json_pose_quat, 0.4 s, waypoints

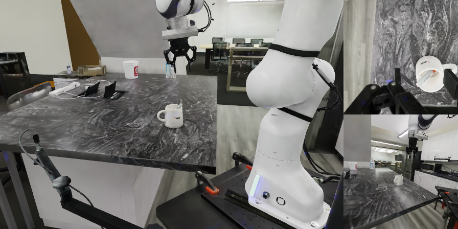R 509 -75 326, -6 -12 -99, 63 77 -13, 59. Camera -264 569 524, 74 -56 -38, -60 -80 0
{"arm": {"position": [0.509, -0.075, 0.326], "rotation": [0.006, -0.334, -0.940, 0.068], "gripper": 0.059}}

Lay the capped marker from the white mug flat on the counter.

{"arm": {"position": [0.558, -0.097, 0.293], "rotation": [-0.022, -0.445, -0.890, 0.100], "gripper": 0.053}}
